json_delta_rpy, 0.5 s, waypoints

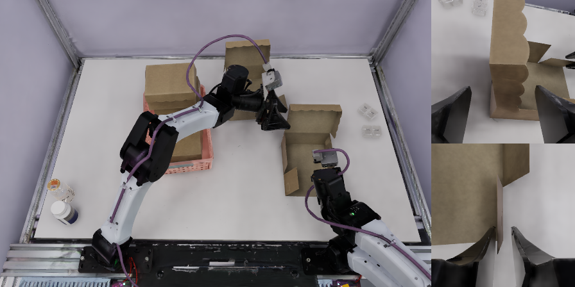R 204 -302 54, 78 -22 -59, 0 -94 34, 18. L 385 -171 150, -4 -98 -18, -97 0 23, 67. Camera -175 11 956, 50 2 -87, 1 -100 -2

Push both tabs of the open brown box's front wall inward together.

{"left": {"position": {"x": -0.2, "y": -13.9, "z": 5.5}, "rotation": {"roll": 0.2, "pitch": 1.1, "yaw": -0.8}, "grip": 0.78}}
